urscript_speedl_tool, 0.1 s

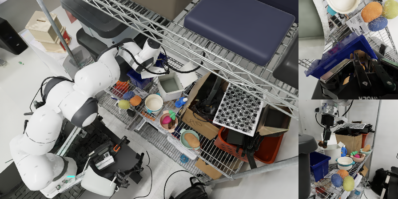R -55 1033 711, -19 97 17, -95 -13 -28, 20. Camera 1251, -2 89 45, 100 2 0

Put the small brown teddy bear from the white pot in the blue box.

speedl(in_tool([-0.108, -0.064, 0.151, -0.08, -0.17, -0.38]), a=5)
rq_move(255)
